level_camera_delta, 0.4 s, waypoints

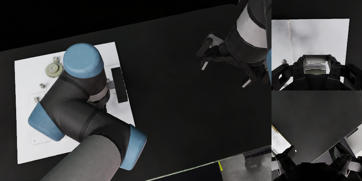R 198 453 245, -1 100 1, 89 2 -45, 85. L -104 684 244, 0 100 -1, 23 -1 -97, 46. Camera 760, 0 91 41, 100 0 0

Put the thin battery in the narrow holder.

L475526494500499500460
